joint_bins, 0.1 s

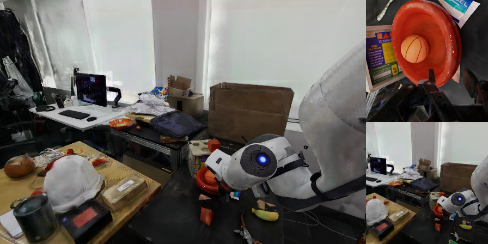R joints 63 69 -47 -119 -26 188 18, 599 96 110, 49 -40 -77, -61 48 -63, 43. Camera 325 528 564, 70 -62 -36, -66 -75 1

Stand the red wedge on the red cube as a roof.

114 119 137 130 118 126 115 126
